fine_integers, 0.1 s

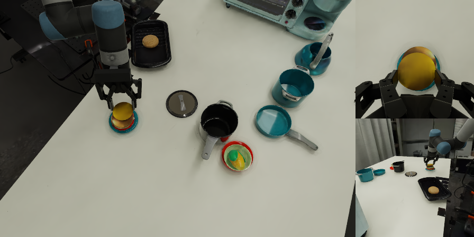R 539 -240 70, 26 -33 -91, -69 -72 6, 59. Camera 930 -405 730, -31 33 -89, 75 66 -1
53855,-24020,7049,26734,-10628,5438,5924

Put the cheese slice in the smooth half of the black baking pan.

53813,-23882,7282,26712,-10637,5462,5389
